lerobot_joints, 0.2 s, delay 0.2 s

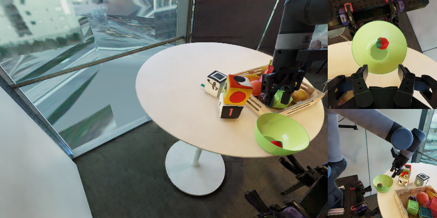R joints -206 -82 108 -94 -89 171, 428 -51 156, -34 19 -92, 30 95 8, 56. Camera 320 451 501, 58 -38 -72, -55 -84 0
{"j1.pos": -205.6, "j2.pos": -81.8, "j3.pos": 108.2, "j4.pos": -93.5, "j5.pos": -88.8, "j6.pos": 170.9, "grip.pos": 66}

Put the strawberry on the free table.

{"j1.pos": -208.4, "j2.pos": -81.6, "j3.pos": 111.9, "j4.pos": -90.6, "j5.pos": -88.3, "j6.pos": 185.6, "grip.pos": 66}
